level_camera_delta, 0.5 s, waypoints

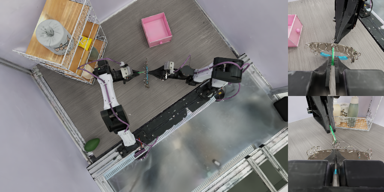R 33 1035 253, -99 -10 10, 10 1 100, 2. L -40 1012 243, 94 21 26, 27 -1 -96, 3. Camera 1181, 0 99 11, 100 0 0

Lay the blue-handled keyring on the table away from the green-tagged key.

R500495501501501502498 L500502499499500501497
